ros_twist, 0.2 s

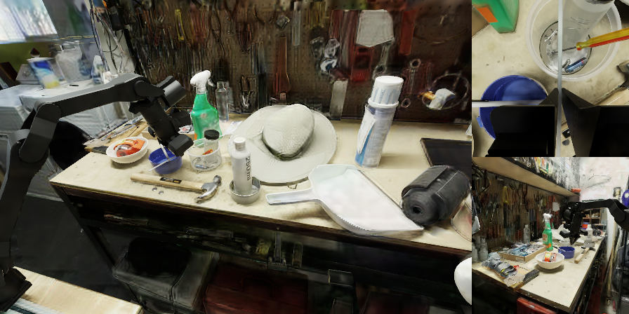R 433 -252 70, 24 -16 -96, -57 -82 -1, 3. Camera -101 -617 452, 79 26 -56, 27 -96 -8

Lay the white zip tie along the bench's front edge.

twist: {linear: {x: -0.013, y: 0.009, z: 0.056}, angular: {x: -0.02, y: -0.04, z: 0.00}}
gripper: {position: 0.000}
